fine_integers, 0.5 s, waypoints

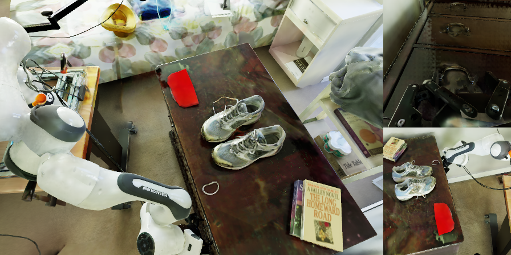R 626 -468 -231, 57 7 -82, -29 95 -12, 89. Camera 568 -474 731, 2 46 -89, 100 -4 -1
62626,-46842,-23135,-4191,24934,-299,8860

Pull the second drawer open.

62934,-47656,-23428,-4041,25000,-440,8824
